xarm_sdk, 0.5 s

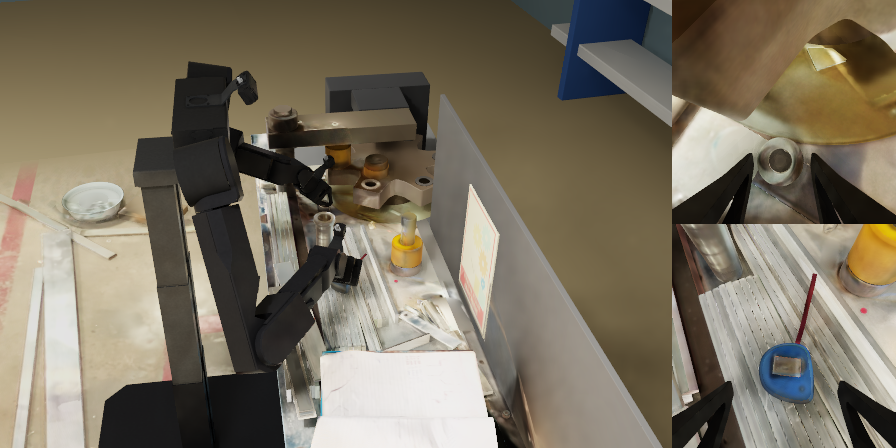R 293 -27 89, 28 62 -74, 91 -42 -1, 83. L 316 423 21, 52 29 -80, 51 -86 1, 46. Camera 68 -1545 1286, 12 82 -56, 99 -14 0
right.set_servo_cartesian([293.2, -27.2, 88.7, -179.4, -42.5, 64.9])
right.set_gripper_position(705)
left.set_servo_cartesian([316.2, 423.1, 21.5, 179.2, -36.6, 30.8])
left.set_gripper_position(387)

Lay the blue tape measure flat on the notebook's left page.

right.set_servo_cartesian([301.1, -16.6, 64.4, -180.0, -42.3, 65.6])
right.set_gripper_position(710)
left.set_servo_cartesian([317.7, 425.8, 13.9, 179.9, -36.8, 33.0])
left.set_gripper_position(399)
